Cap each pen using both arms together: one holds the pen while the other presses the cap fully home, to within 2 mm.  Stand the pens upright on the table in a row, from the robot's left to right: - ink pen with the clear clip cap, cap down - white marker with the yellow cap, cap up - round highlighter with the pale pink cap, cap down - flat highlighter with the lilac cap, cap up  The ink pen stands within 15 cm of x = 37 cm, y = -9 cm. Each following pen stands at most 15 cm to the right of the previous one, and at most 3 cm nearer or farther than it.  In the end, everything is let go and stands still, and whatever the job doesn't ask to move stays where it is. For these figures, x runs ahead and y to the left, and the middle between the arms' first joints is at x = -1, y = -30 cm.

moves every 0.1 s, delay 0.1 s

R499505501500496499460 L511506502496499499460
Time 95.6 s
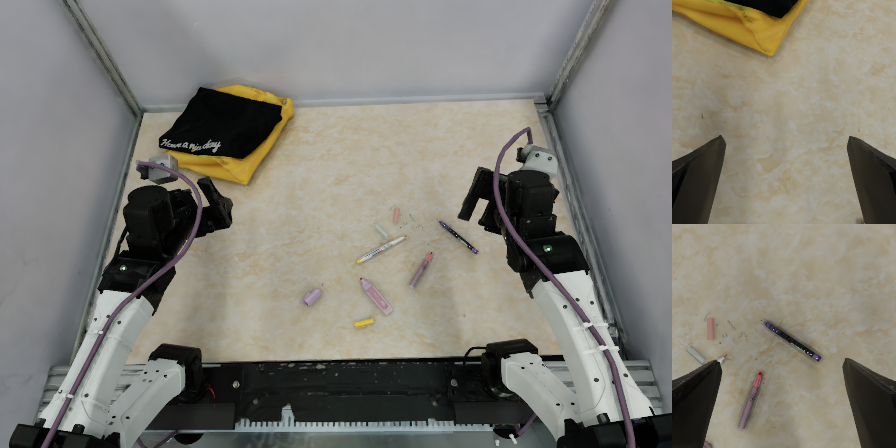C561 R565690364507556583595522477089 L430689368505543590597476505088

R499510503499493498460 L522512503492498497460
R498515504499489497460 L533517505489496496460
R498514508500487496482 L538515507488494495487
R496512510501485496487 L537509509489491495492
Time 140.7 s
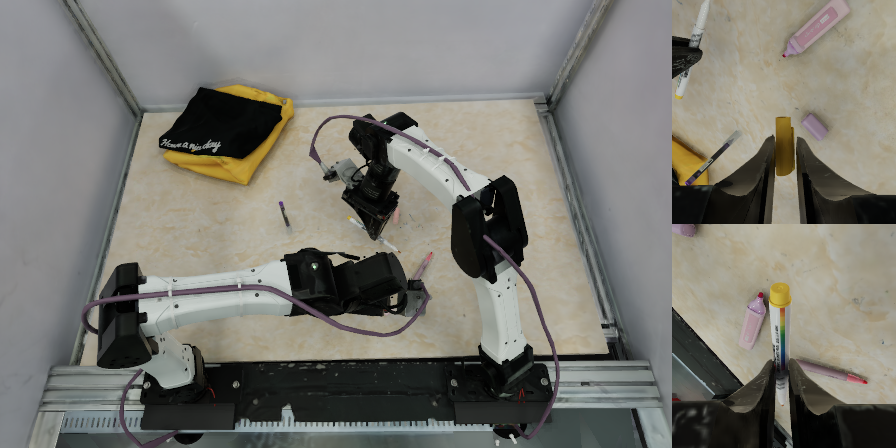C561 R511714361468592476555539574009 L500701330532585542491547412013

R491492492483525502492 L483485508511503519490
R491492493483524502492 L483484509511503519490
R491493493482524502492 L482485509511503519490
R490493493482524502492 L482484509511504519490
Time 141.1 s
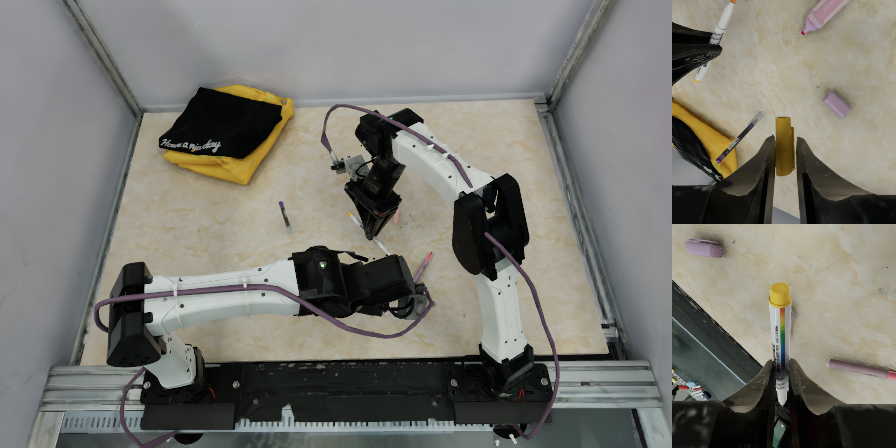C561 R509711360461588472569548555009 L498696332524584548482553417013

R490494493481523501492 L482485509512504519490
R490495492481523501492 L483484509512504519490
R491496492480523501492 L484485509512504519490
R491497491480523501492 L484485509512504519490
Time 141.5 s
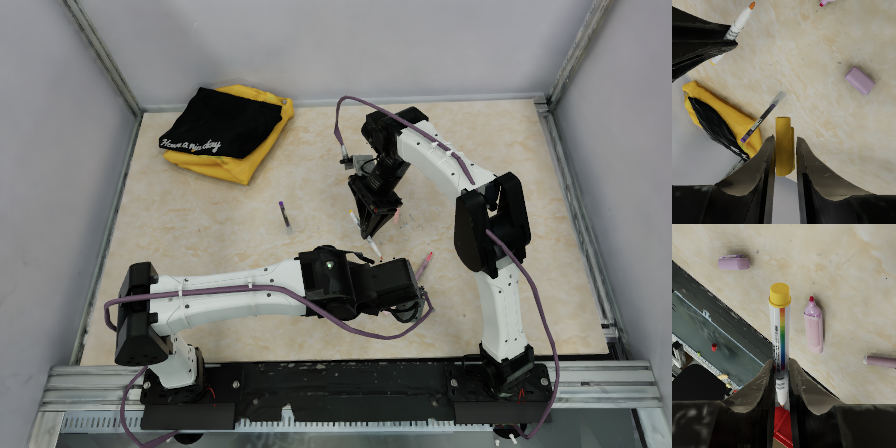C561 R506709359454583470577555532009 L496692334516582555472557423013

R491498492479523501492 L484485510512504519490
R491497492480522501492 L484485509513504519490
R490495494481522501492 L485485510513504519490
R490494495481522501492 L485485510513504519490
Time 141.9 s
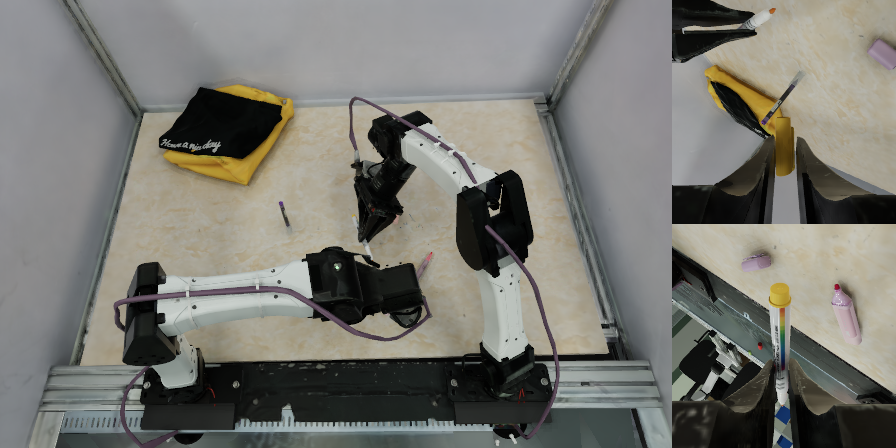C561 R504709357448578465582557505009 L494689336509579561462559429013

R490493495481522502492 L486485510513504519490
R491491496481521502492 L487484510513504519490
R491490496481521502492 L488485510513504519490
R491487497482521503492 L489485510514504519490
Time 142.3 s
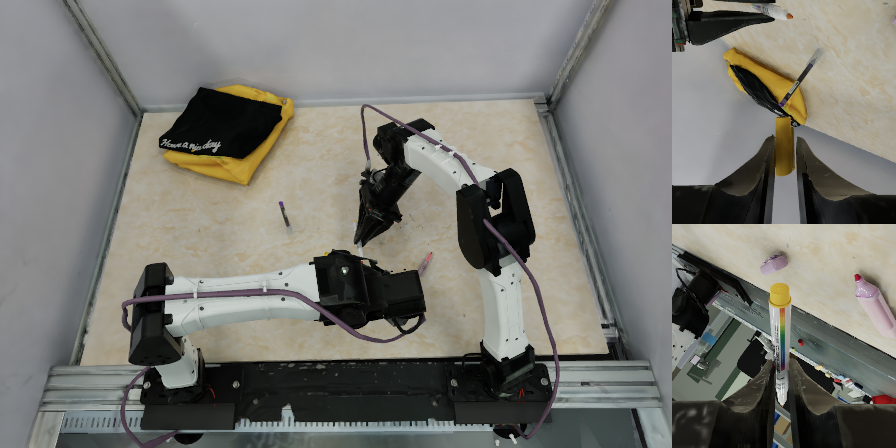C561 R502709356442572462581554479009 L492686338502574568452560436013

R491487496481520503492 L489486510514504519490
R491485496481520503492 L490486509514504519490
R491482498482520503492 L490487509514505519490
R492482497482520503492 L490489509514505520490
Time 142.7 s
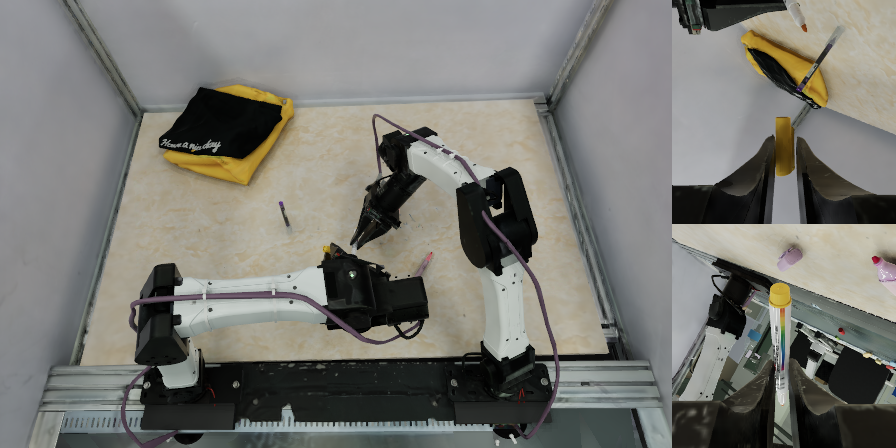C561 R500710355436566460576546454009 L491684341497567574444560444013

R493482498481519503492 L490491509514505520490
R493482498481519503492 L490494508514505522490
R493483499480518503492 L491496508514505523490
R494483498480518503492 L492496508514505523490
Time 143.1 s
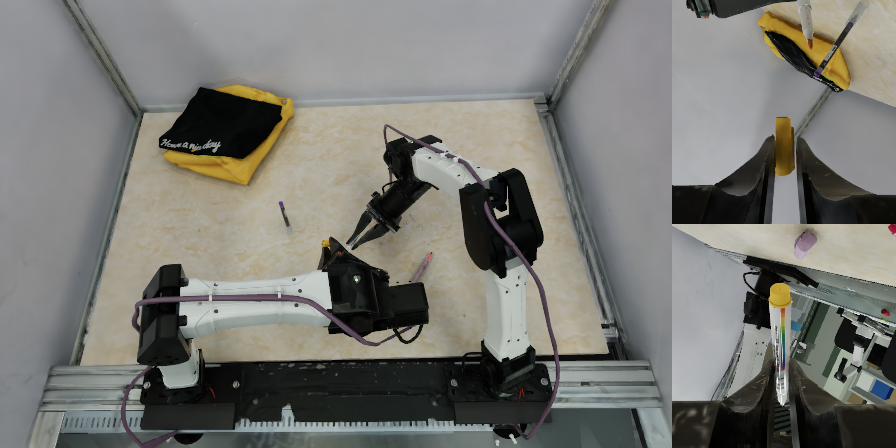C561 R498709355430559460566535434009 L491682343494559580435559452013

R494482499482516503492 L492496507513505521490
R495482499483515503492 L493496507513504520490
R495481500489511504492 L496498506511503516490
R496482499493507504492 L499500507509502513490
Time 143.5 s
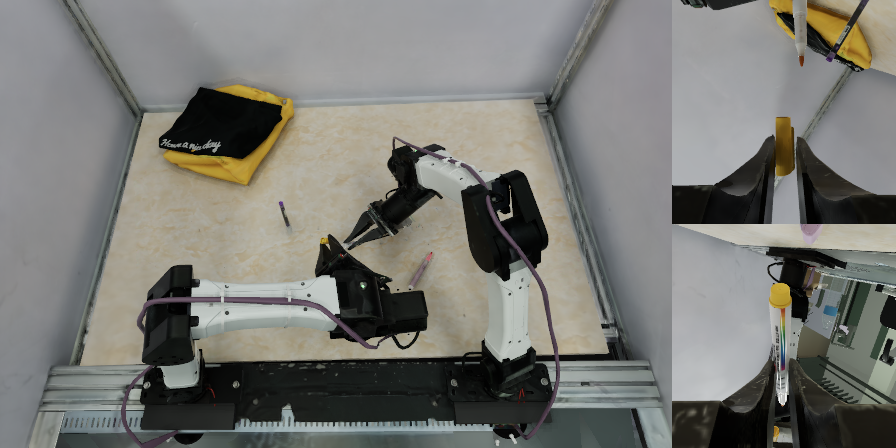C561 R497708355425553461556521420009 L490682344490552585427554458013

R497483499497504504492 L499501505506502510490
R498485498499503504492 L498499504505502509490
R499486498500502503492 L497498504505501508490
R499487497500501503492 L496496503505501507490
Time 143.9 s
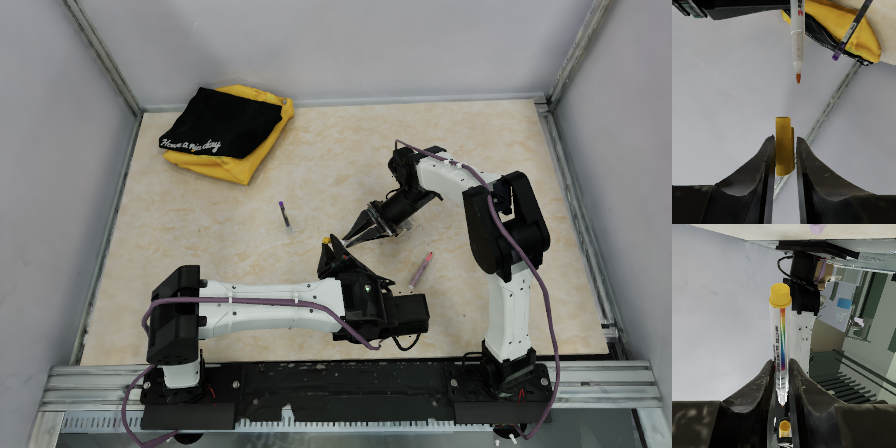C561 R496707355423551462553518417009 L490683345489549586424552461013

R499487497500501503492 L495496503505500507490
R499488497500501503492 L495496503505500508490
R500489497500501503492 L495496503504500507490
R500492498 L496498502503500506490
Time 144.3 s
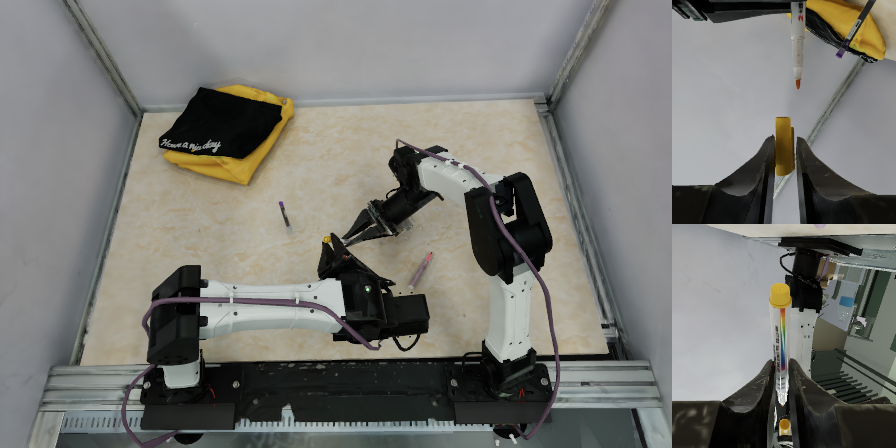C561 R496705355422550462552518417009 L490683345489547588423552462013

R500497499 L496499500501500504490
L497499500
R500503499
R500503500
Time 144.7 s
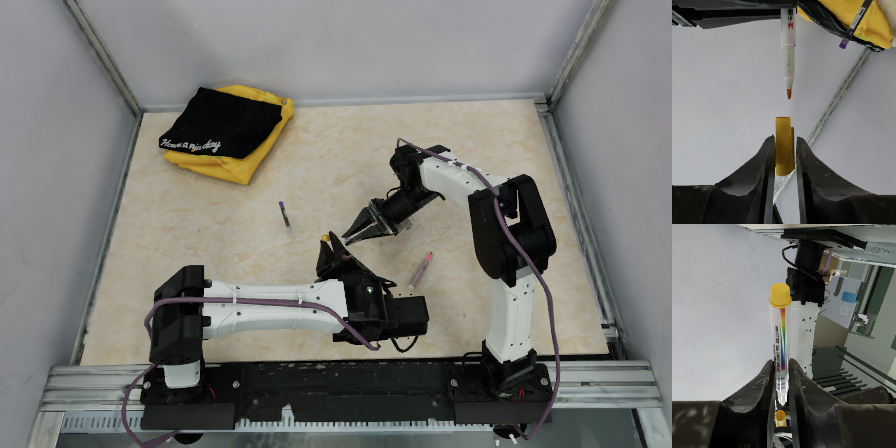C561 R496703355421548463551520416009 L490682346487545589421549464013

R500502500
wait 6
R500500502501499500492
R499498503502499500492
R499496504503498501492
R499494505504498501492
R498492504504498501492
